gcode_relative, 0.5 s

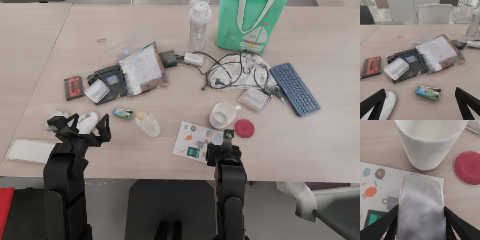R 371 -207 72, 59 -6 -81, -7 -100 1, 59. L 444 234 180, 94 0 -35, 0 -100 1, 99. Camera 304 -64 625, 29 1 -96, 1 -100 -1

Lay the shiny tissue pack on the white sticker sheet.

T1 G91 G1 X10.9 Y45.9 Z-13.4 A0.0 B-0.1 C5.9 S52.4
T2 G91 G1 X0.0 Y0.0 Z0.0 A0.0 B0.0 C0.0 S99.0
